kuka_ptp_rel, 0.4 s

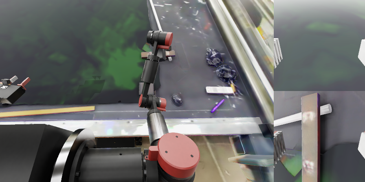R joints 146 -91 -74 -69 -31 88 73, 605 -488 152, 45 -41 -79, -88 -3 -48, 69. L joints -56 -83 110 -141 22 37 -16, 419 362 151, 94 -13 -33, -15 -99 -2, 70. Camera 36 -297 759, 43 -1 -90, -2 -100 0

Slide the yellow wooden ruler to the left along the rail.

R: GRIP(70.0)
L: PTP_REL {A1 -14.78, A2 13.45, A3 13.03, A4 0.95, A5 -19.35, A6 8.99, A7 9.87}
